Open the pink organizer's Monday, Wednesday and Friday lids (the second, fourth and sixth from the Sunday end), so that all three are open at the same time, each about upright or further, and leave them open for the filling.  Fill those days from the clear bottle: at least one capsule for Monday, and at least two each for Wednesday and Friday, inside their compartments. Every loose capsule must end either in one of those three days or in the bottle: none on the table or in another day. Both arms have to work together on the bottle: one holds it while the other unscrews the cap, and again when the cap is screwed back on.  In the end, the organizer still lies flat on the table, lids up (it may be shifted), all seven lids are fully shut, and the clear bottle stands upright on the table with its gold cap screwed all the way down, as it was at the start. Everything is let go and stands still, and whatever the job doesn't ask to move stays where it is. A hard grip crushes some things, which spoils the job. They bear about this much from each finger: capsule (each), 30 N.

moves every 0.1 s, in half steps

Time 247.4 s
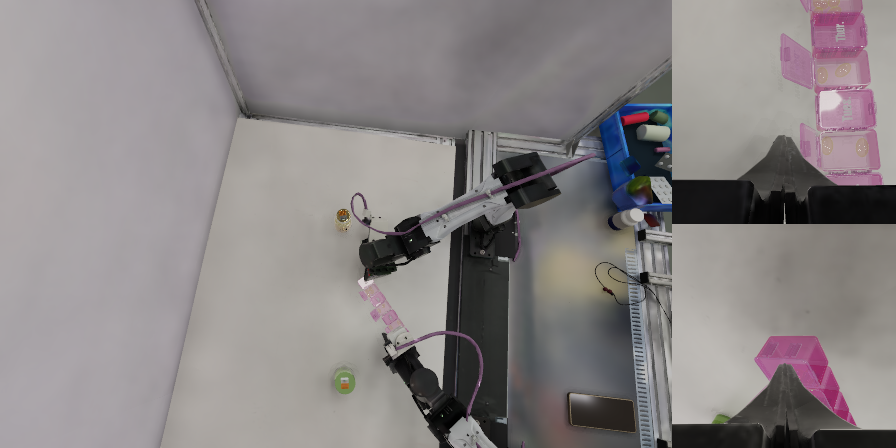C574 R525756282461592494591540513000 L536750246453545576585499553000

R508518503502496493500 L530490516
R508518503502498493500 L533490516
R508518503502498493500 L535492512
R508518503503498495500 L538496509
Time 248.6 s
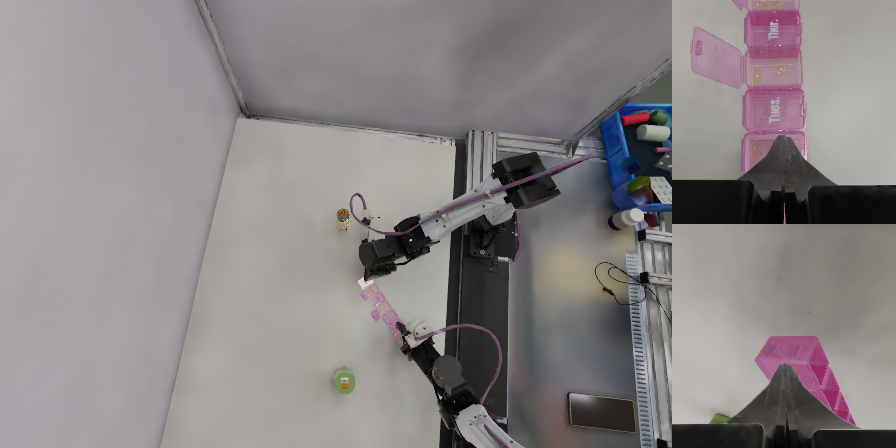C574 R525756282461592493591540514000 L545753252451540577584498554000

R508518503502500493500 L505524482489500496500
R508518503502500493500 L505518482488500495500
R508518503502500493500 L505490482488500495500
R508518503502500493500 L505462482488500495500
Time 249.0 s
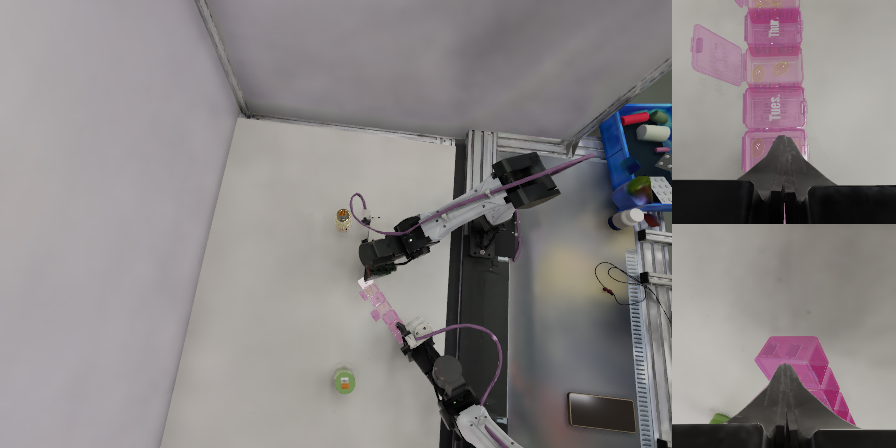C574 R525756282461592493591540514000 L546753251451542577584498554000

R510518502502500493500 L505442485489500496500
R510518502502500493500 L500426494493500498500
R508518503502500493500 L499444499492500497500
R508518503502500493500 L502468493488500495500
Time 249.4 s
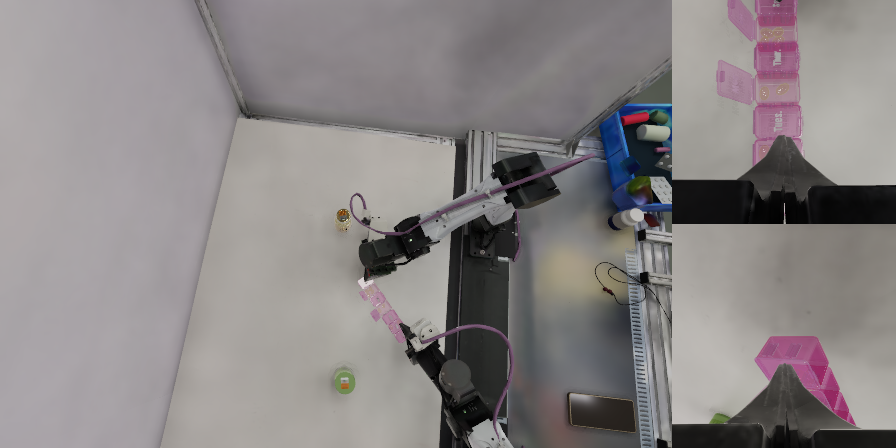C574 R525756282461592493591540514000 L546741251451540577584498555000

R508518503502500493500 L476496479488500495500
R508518503502500493500 L448506468490500495500
R508518503502500493500 L428506467495500497500
R508518503502500493500 L414504472
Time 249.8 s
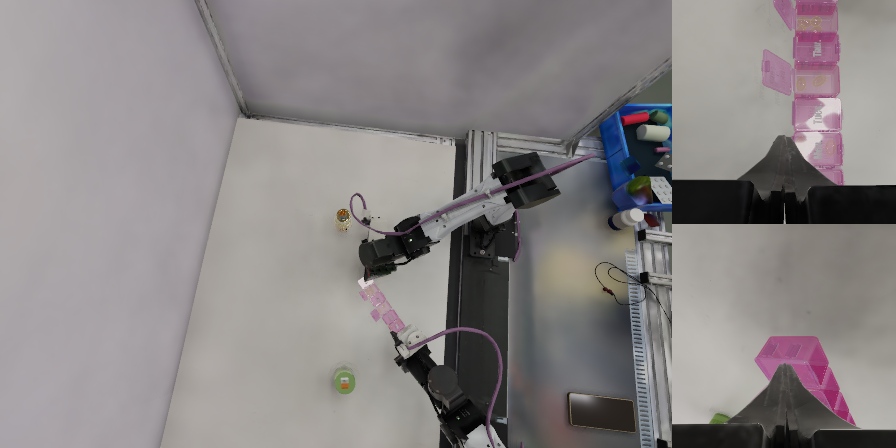C574 R525756282461592493591540514000 L538743245448545573581498559000

R508518503502500493500 L420504485496510501500
R508518503502500493500 L427496495500512503500
R508518503502500493500 L439486527505514506500
R508518503502500493500 L456482550507514507500
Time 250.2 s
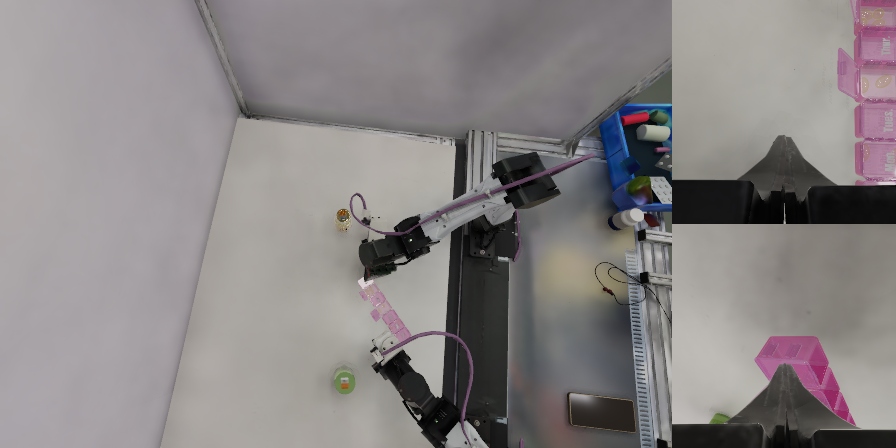C574 R525756282461592493591540514000 L528748242449549571581497559000

R508518503502500493500 L466482562507512507500
R508518503502500493500 L473486554505510509500
R508518503502500493500 L482488546505508509500
R508518503502500493500 L486492539505508509500
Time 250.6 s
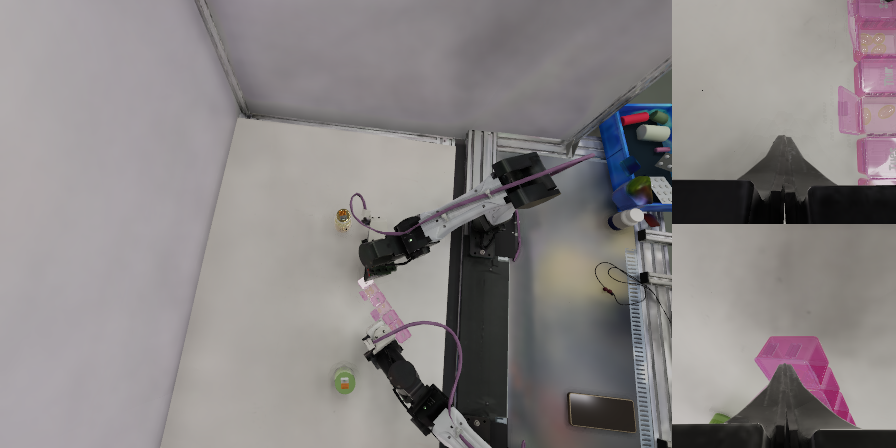C574 R525756282461592493591540514000 L525750248451549572582497557000

R508518503502500493500 L487492533505506509500
R510518502502500493500 L485488532507504507500
R508518503502500493500 L482484532507504507500
R508518503502500493500 L482484532507504507500
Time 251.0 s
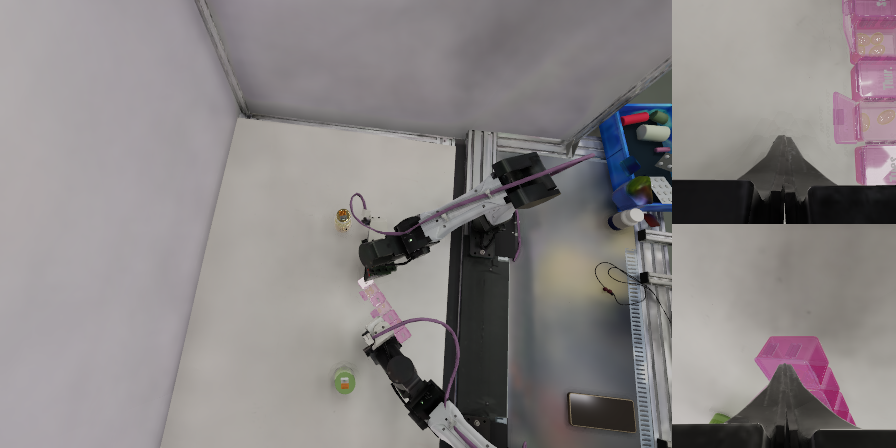C574 R525756282461592493591540514000 L525752250452549573583497556000

R508518503502500493500 L482486532507502507500
R510518502502500493500 L486484526505502509500
R508518503502500493500 L487482522504502507500
R510518502502500493500 L487476519505502506500
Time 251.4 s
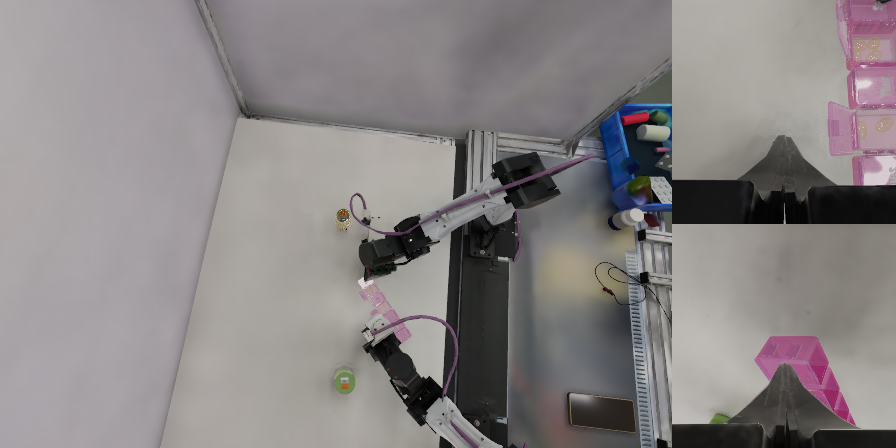C574 R525756282461592493591540514000 L525753251453548574583497555000

R508518503502500493500 L485476516505502506500
R510518502502500493500 L485476516505502506500
R508518503502500493500 L485478516505502506500
R508518503502500493500 L488480513504500504500
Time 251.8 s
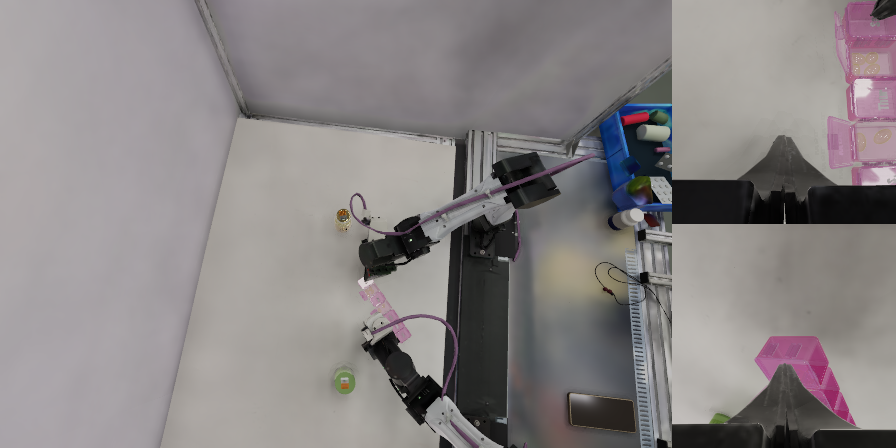C574 R525756282461592493591540514000 L523751253452546575583498555000

R508518503502500493500 L493490507
R510518502502500493500
R508518503502500493500 L500504497
R510518502502500493500 L501504499
R508518503502500493500 L501504499
R510518505502500493500 L501504499
R508518503502500493500
R510518502502500493500
R510518502502500493500
R508518503502500493500 L514498504
R508518503502500493500 L526494509499498501500
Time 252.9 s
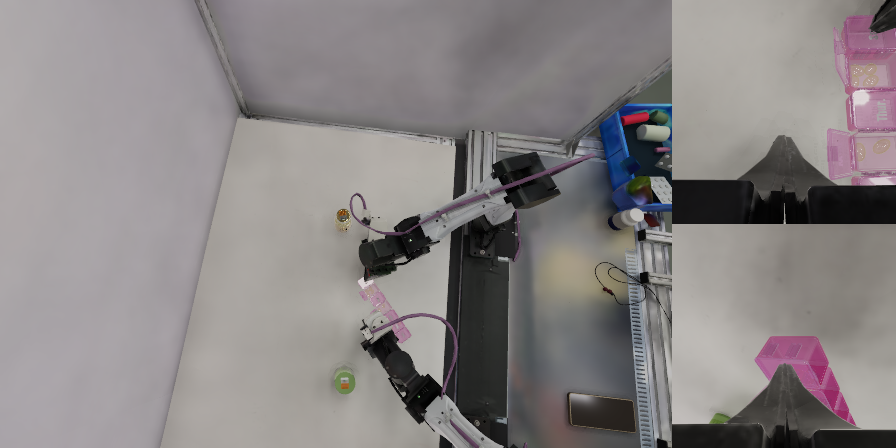C574 R524756282461592493591540514000 L523750254452545575584498555000

R508518503502500493500 L539492517
R510518502502500493500 L546488518
R508518503502500493500 L546488516
R508518503502500493500 L549486513500494497500
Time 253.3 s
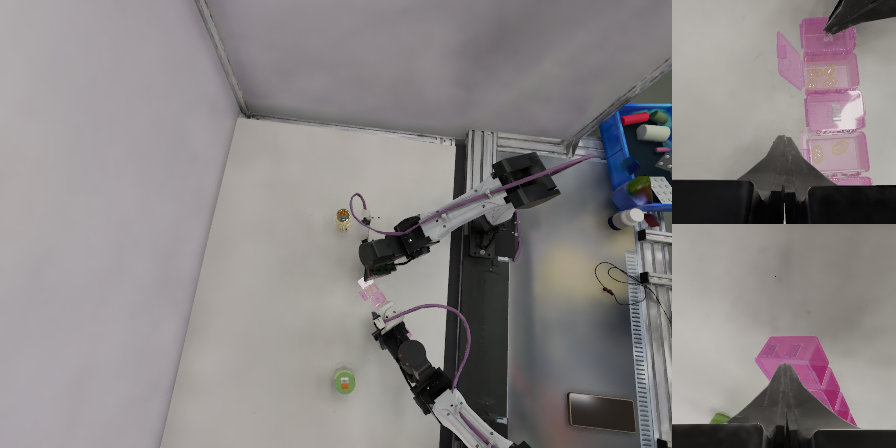C574 R524756282461592493591540514000 L530750259452545576585501553000

R508518503502500493500 L548490509500494497500
R508518503502500493500 L546496504502492496500
R511518504502500493500 L538510498502492496500
R510518505502500493500 L533522492500492494500
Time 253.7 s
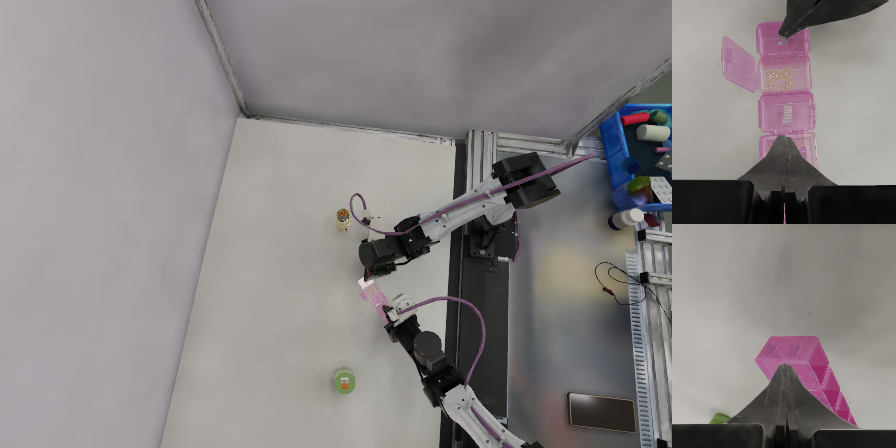C574 R524756282461592493591540514000 L537749263453545576585501553000

R508518503502500493500 L521536484499492496500
R510518505502500493500 L511544485500492497500
R511518504502500493500 L505548485500494497500
R511518504502500493500 L505542485502494496500
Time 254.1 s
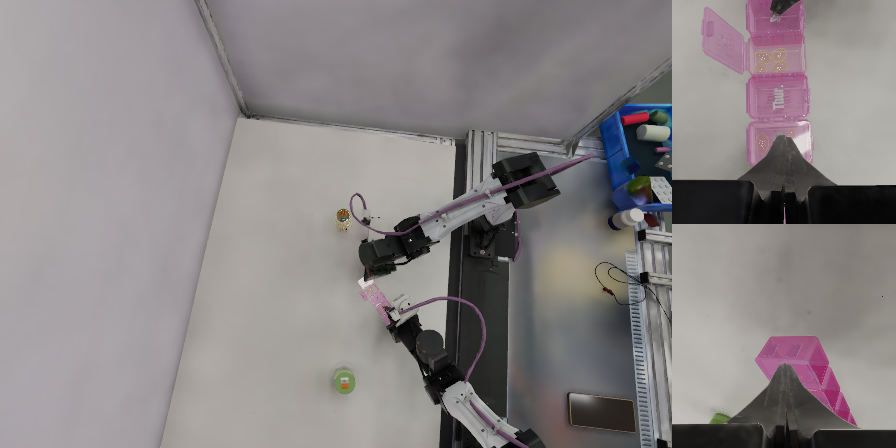C574 R524756282461592493591540514000 L538754263451545575584501554000

R508518503503500495500 L505524488
R511518504503500495500 L507524483499496496500
R510518505502500493500 L508518482498496494500
R511518504502500493500 L510512481495496494500
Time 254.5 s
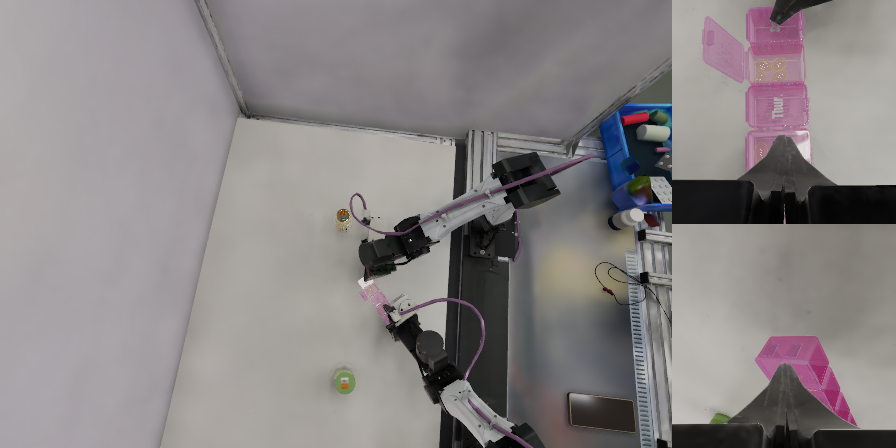C574 R524756282461592493591540514000 L537754263451543576584501554000

R511518504502500493500 L510484481495496494500
R511518504503500495500 L510456481495496494500
R510518505503500495500 L510436481496496496500
R510518505502500493500 L506420489
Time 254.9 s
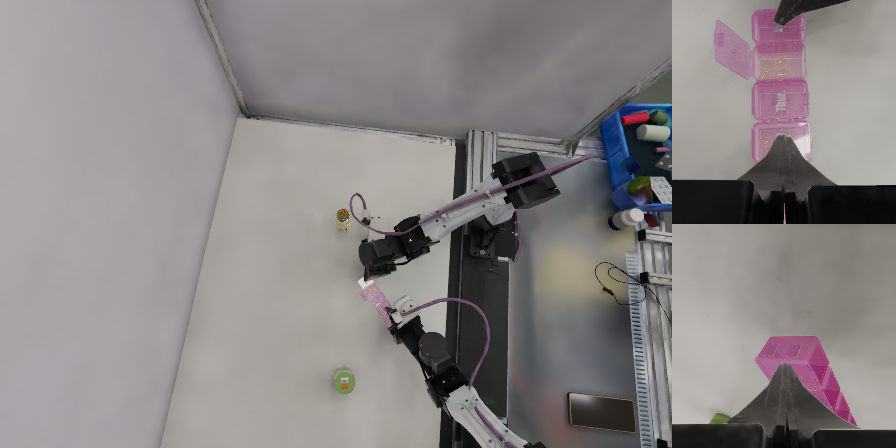C574 R524756282461592493591540514000 L538748262451544575584501554000

R510518505502500493500 L505434493
R510518505502500493500 L506460489495498494500
R510518505503500495500 L479492476493498493500
R510518505503500495500 L451506466493498493500
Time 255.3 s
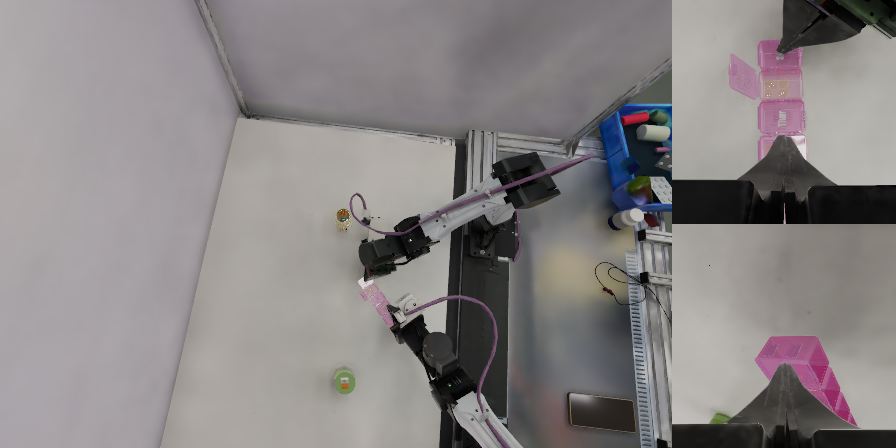C574 R524756282461592493591540514000 L537741262451544575584501555000

R511518504503500495500 L436508463498498494500
R510518505502500493500 L417510467
R511518504502500493500 L422516478
R511518504502500493500 L437514489500508497500
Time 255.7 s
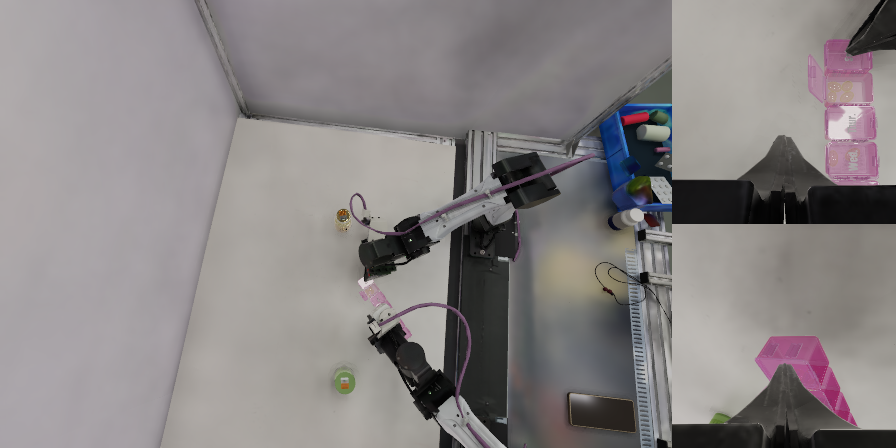C574 R524756282461592493591540514000 L524744256448547572581500559000

R510518505503500495500 L452508515501508499500
R510518505503500495500 L468498539504508502500
R510518505503500495500 L474494549505508503500
R510518505502500493500 L483502541505506503500
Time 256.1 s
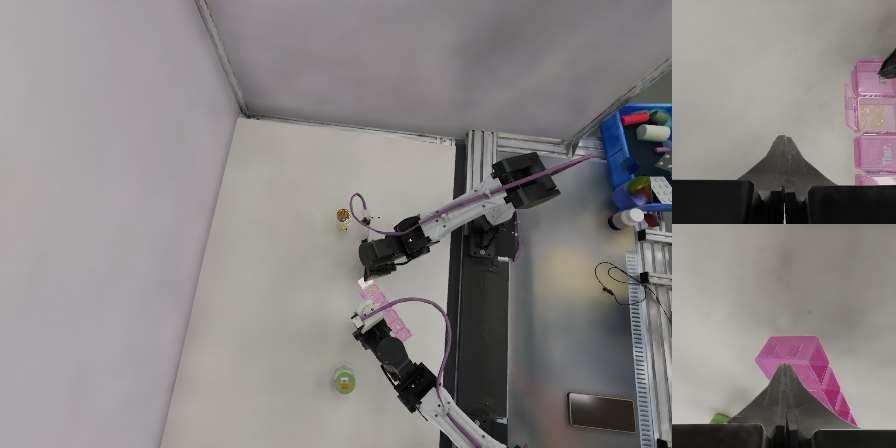C574 R524756282461592493591540514000 L517746259449547572582500558000

R510518505502500493500 L494508532504506502500
R511518504503500495500 L498508528506504500500
R510518502503500495500 L500504527507504502500
R510518505503500495500 L498500525507504502500
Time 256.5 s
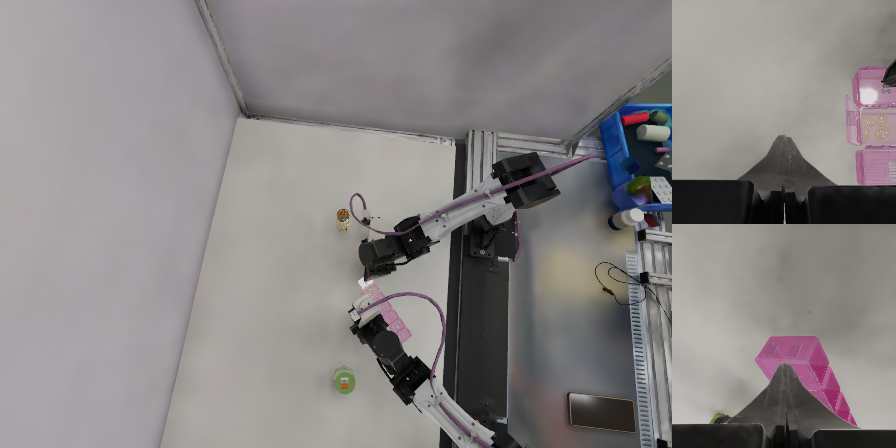C574 R524756282461592493591540514000 L516749262450548572582500557000

R510518505502500493500 L498498525507502502500
R510518505502500493500 L497498524507502502500
R510518505503500495500 L497498524507502502500
R510518505503500495500 L497496518507502502500
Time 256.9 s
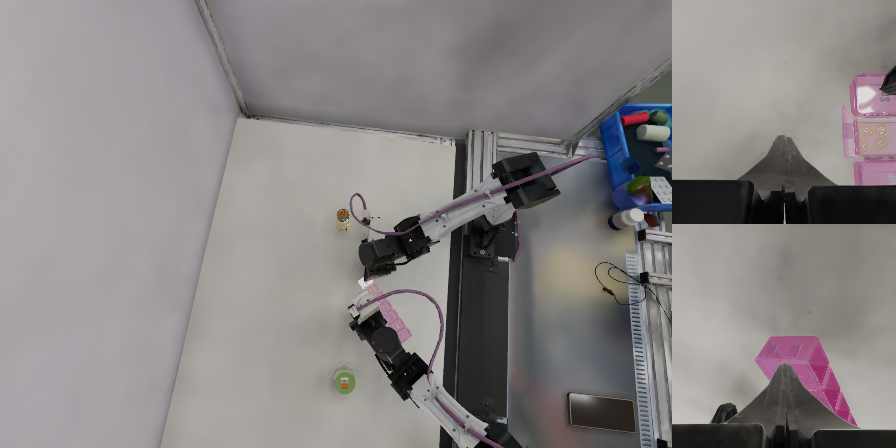C574 R524756282461592493591540514000 L516751264451548573583500556000

R510518505503500495500 L499492514507500502500
R510518505503500495500 L499488511507500502500
R511518504503500495500 L501486510507500502500
R510518505503500495500 L501488510
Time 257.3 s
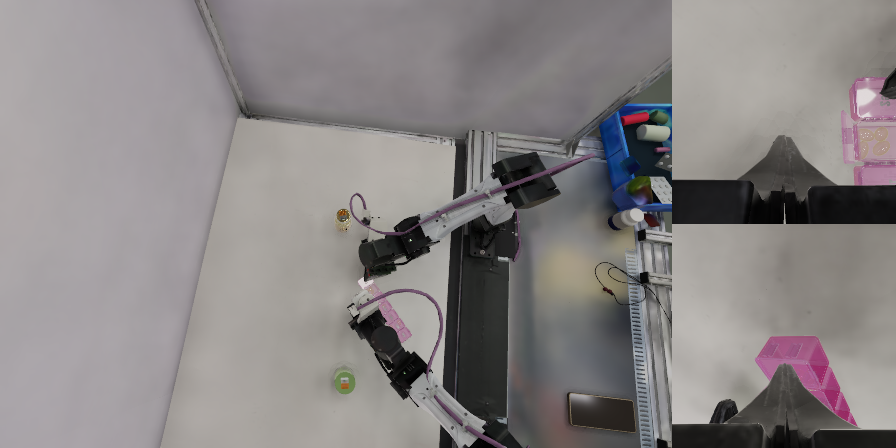C574 R524756282461592493591540514000 L516751264451547573583500556000

R510518505503500495500 L501490507
R510518505502500493500 L501490507
R510518505503500495500 L501492504
R511518504503500495500 L500496503
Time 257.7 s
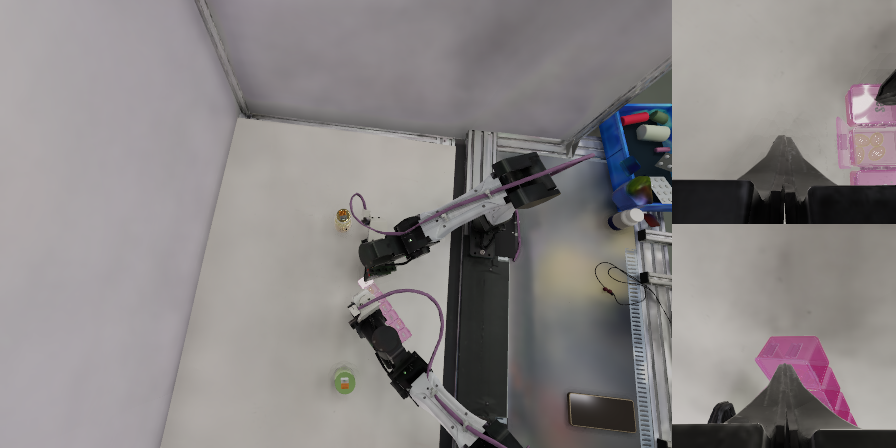C574 R524756282461592493591540514000 L516750265450546574583500556000

R511518504503500495500
R510518505502500493500
R510518505503500495500
R510518505503500495500
R511518504503500495500 L512496511
R510518505502500493500 L526496523500498500500
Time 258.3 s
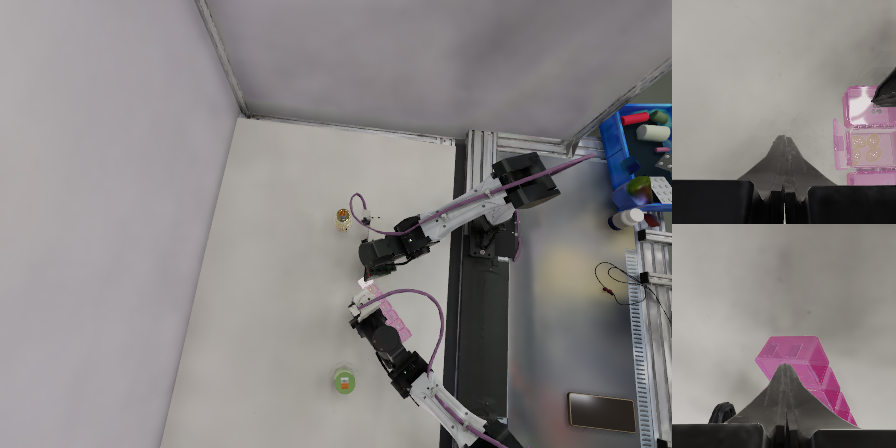C574 R524756282461592493591540514000 L517750266451545574583499556000

R510518505502500493500 L536492529
R511518504503500495500 L537490526
R511518504503500495500 L533492519
R510518505503500495500 L530494513497494500500
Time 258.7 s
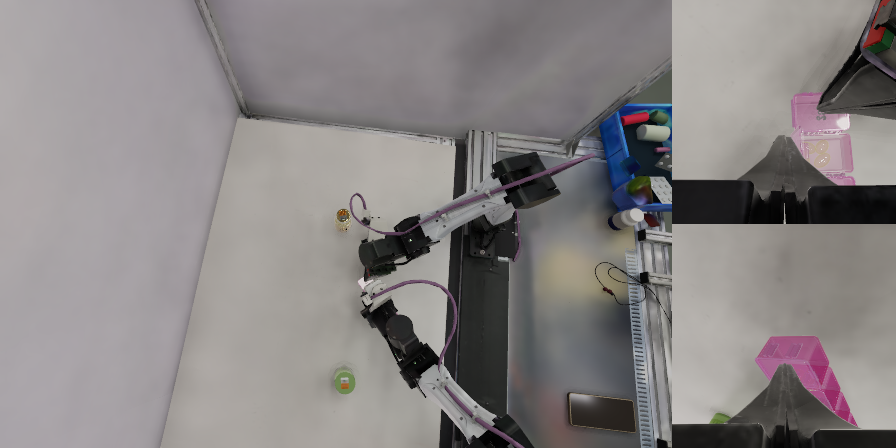C574 R524756282461592493591540514000 L524749272452545576584499554000

R510518505503500495500 L533496511497494500500
R510518505503500495500 L536498508497494500500
R511518504502500493500 L532508503497494500500
R510516505503500495500 L526520496497494500500
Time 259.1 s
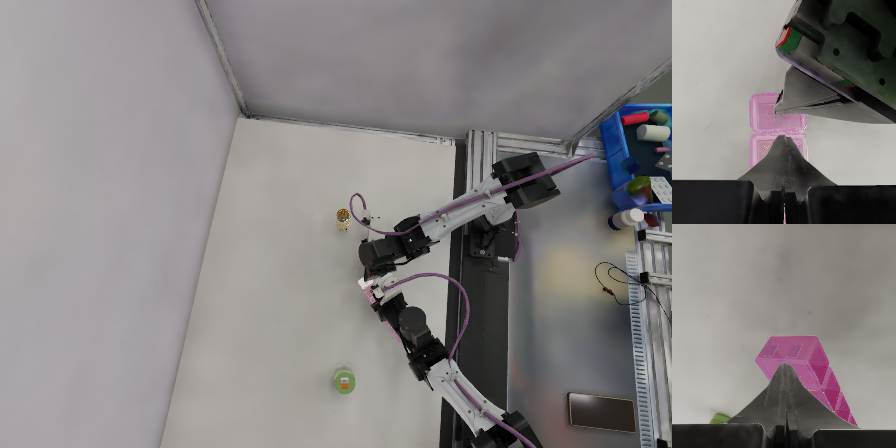C574 R524756282461592493591540514000 L530749276452544576584499554000

R510518505503500495500 L513534488497494500500
R511518504503500495500 L504548483496494498500
R511516504503500495500 L501558480493494498500
R510518505503500495500 L503562476492496497500
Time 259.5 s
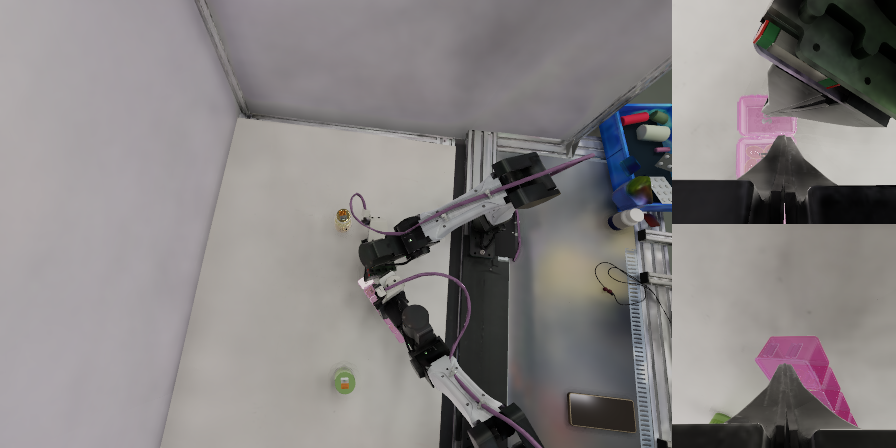C574 R524756282461592493591540514000 L530752277451543576584498555000

R510516505503500495500 L503548476493496498500
R510516505503500495500 L504532478494496500500
R510518505503500495500 L504518480494496500500
R510518505503500495500 L503514479493496498500
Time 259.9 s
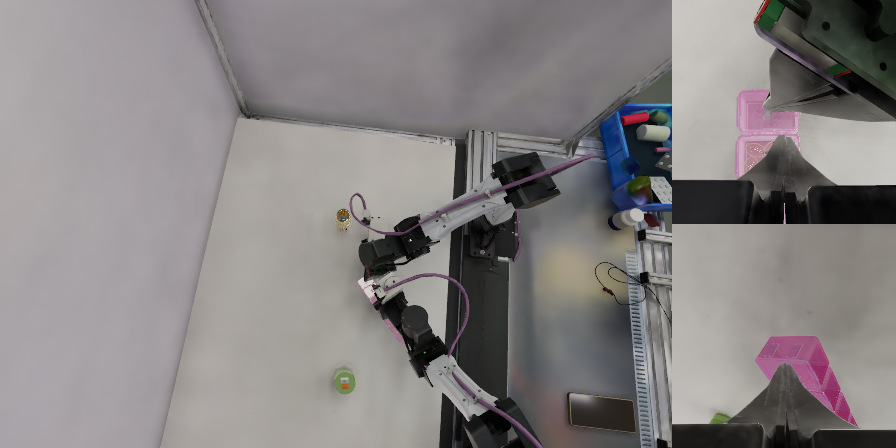C574 R524756282461592493591540514000 L530753277450542576583499555000

R510518505503500495500 L506488479493498498500
R511518504503500495500 L506460479493498498500
R510488505503500495500 L506440479493498498500
R510460505503500495500 L504420483
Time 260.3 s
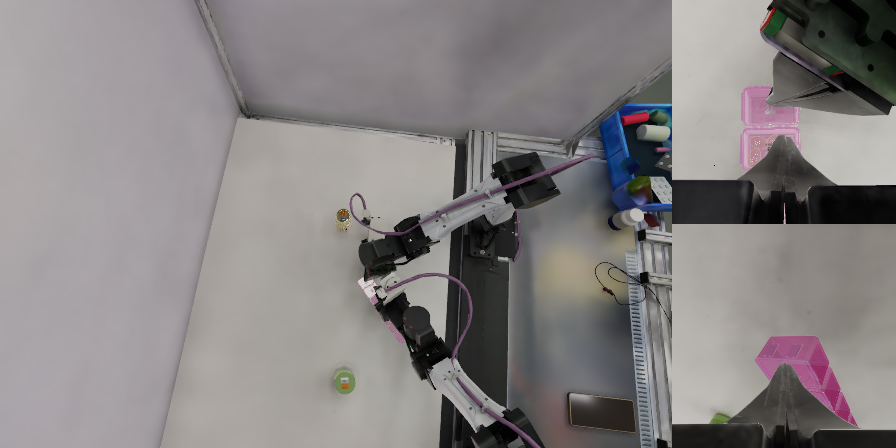C574 R525756282461592493591539514000 L531748275450543575583499556000

R510440505503500495500 L501430489
R504420502 L501454486493498498500
R497416500 L520482456489498496540
R493420498498500507500 L536494429488498495540
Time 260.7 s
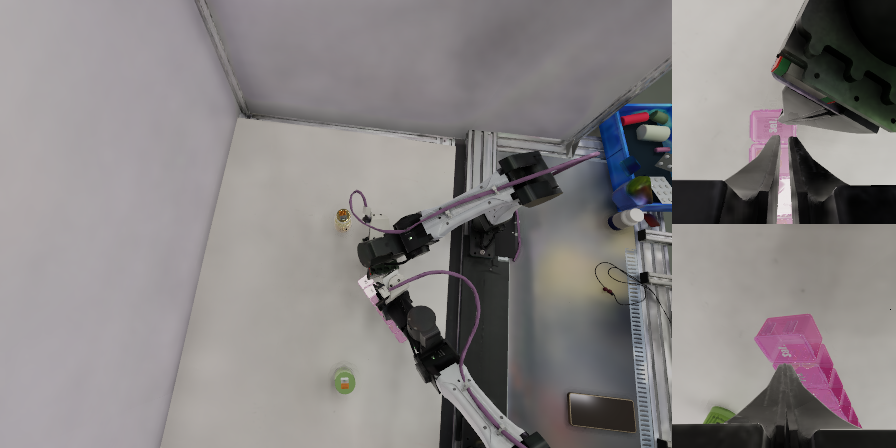C574 R526751283466594495593534515000 L531739275450541576583498556022

R496436498498500507500 L540494422489498496540
R508444506500500506540 L547498411489498496540
R515444514498498507540 L545506415489498496538
R517440517498498510540 L544520413488496495524
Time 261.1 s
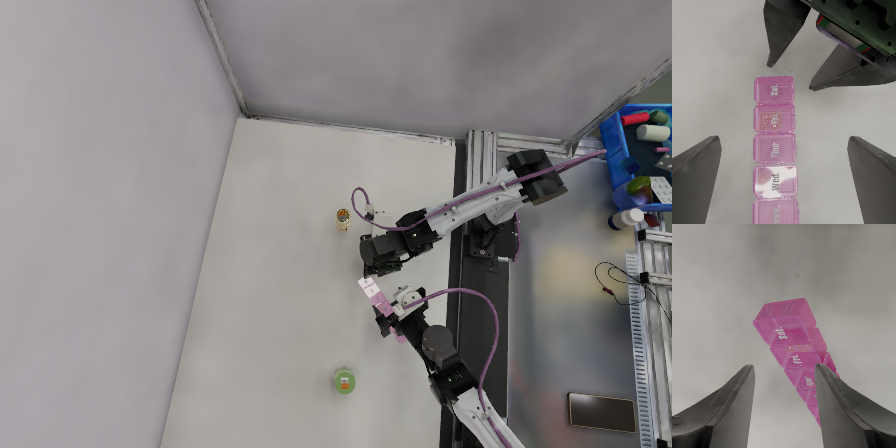C574 R528747284467594495593533516041 L537733266450540577583498555078

R512446513496498511540 L533524431488496495500
R515460514498498507538 L526524439488496495500
R518472514498498504524 L523526445488496495500
R520478514 L525530443486498496500
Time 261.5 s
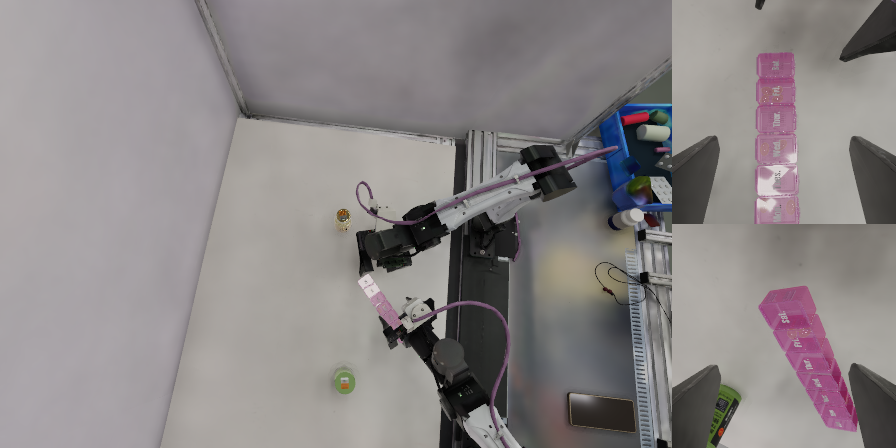C574 R530743286465594495592535517080 L540732260450540577583498555079

R518474514 L525528446488498495500
R514472509 L520528450488498495500
R511472506 L518530454488498495500
R511476506 L517532456486498496500
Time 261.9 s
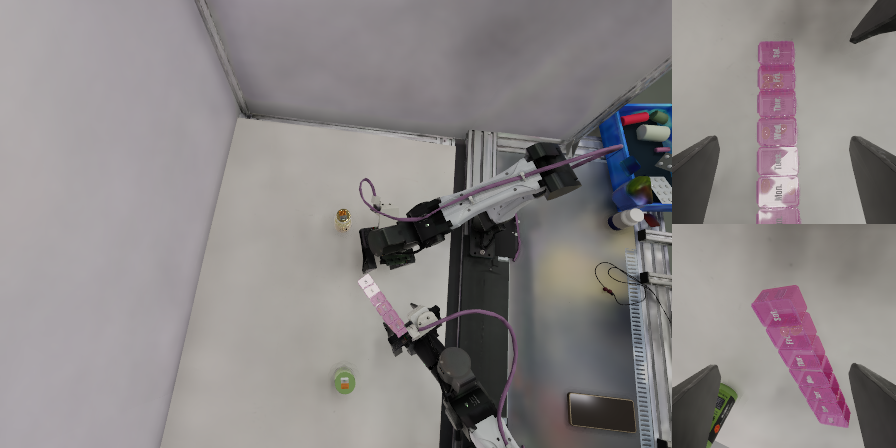C574 R531741287465594495592535518080 L542730257450540577583498555079

R512476508 L518534457486498496500
R512476508 L518534457486498496500
R508476506 L515534460486498496500
R505478503 L511534464488496495500
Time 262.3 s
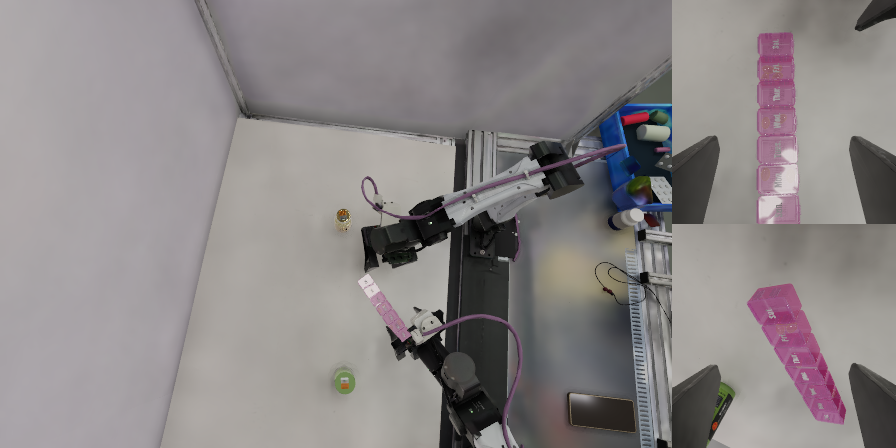C574 R533741288465594495592535518080 L544730255450540577583498555079

R504480502 L508536469488496495500
R504482502 L507538472488496495500
R504480502 L507538472486498496500
R501482501 L507538472486498496500
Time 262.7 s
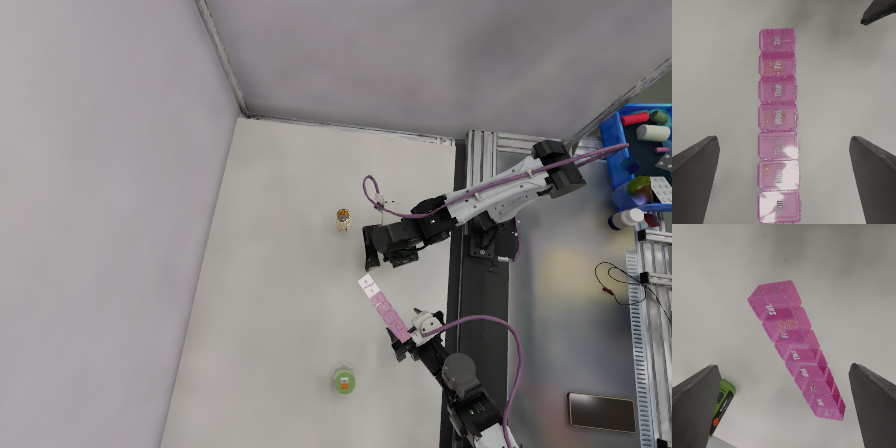C574 R533739288464593494592536517080 L544731254450542576583498556079

R500488500 L506532476489498496500
L502518485493498498500
L500504494
hold
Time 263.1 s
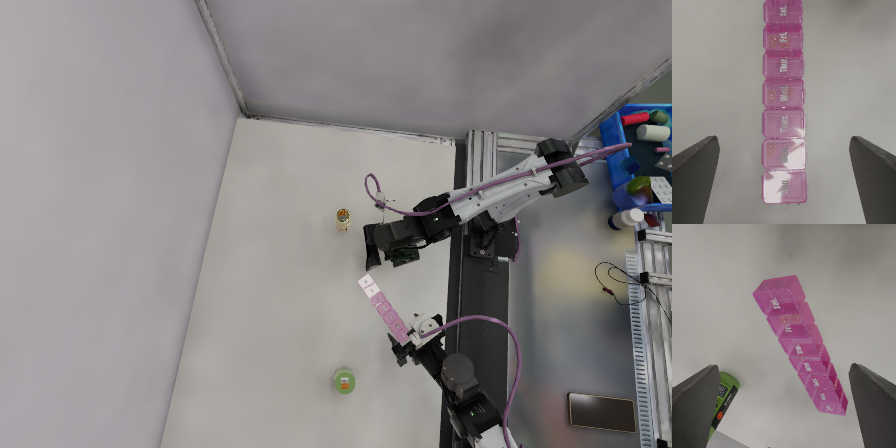C574 R533738288463593493591538517080 L545735251450546573582499557079

hold
hold
hold
hold
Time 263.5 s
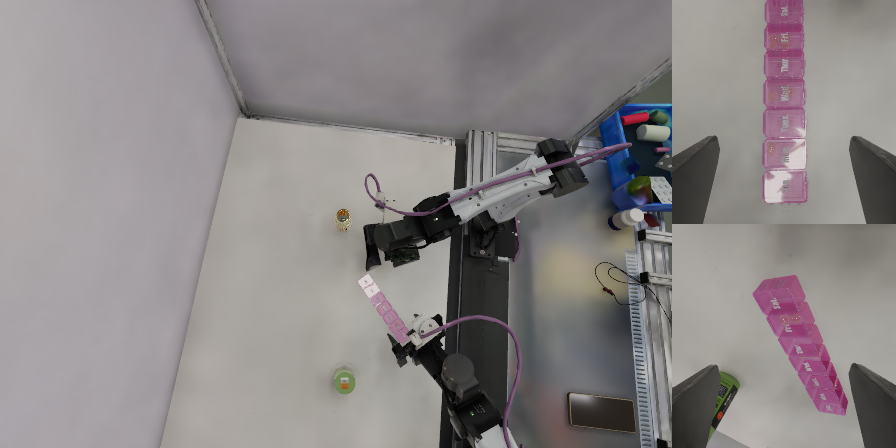C574 R533738288463593493591538517080 L545735251450546573582499557079

hold
hold
hold
hold
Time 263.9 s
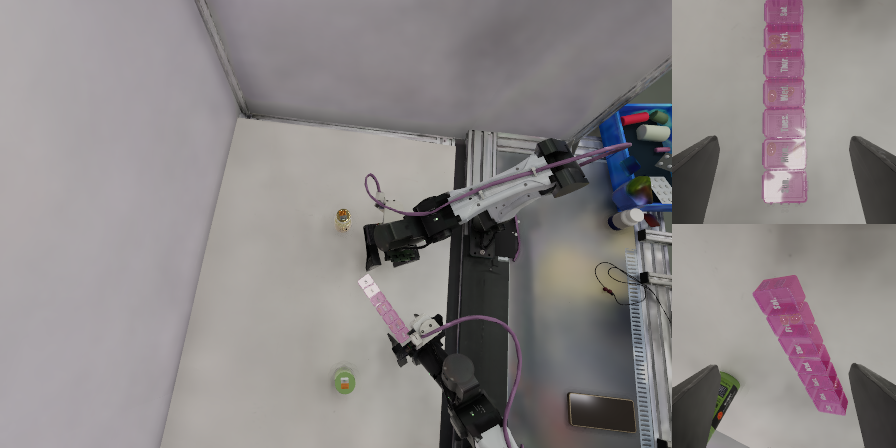C574 R533738288463593493591538517080 L545735251450546573582499557079

hold
hold
hold
hold
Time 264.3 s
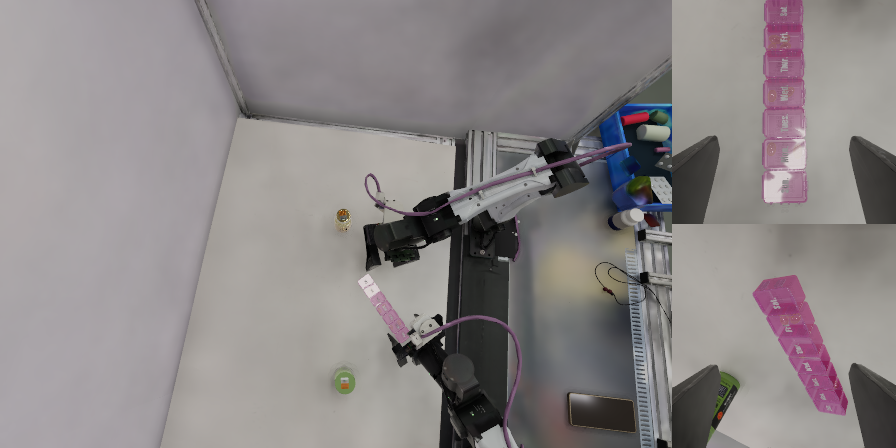C574 R533738288463593493591538517080 L545735251450546573582499557079

done
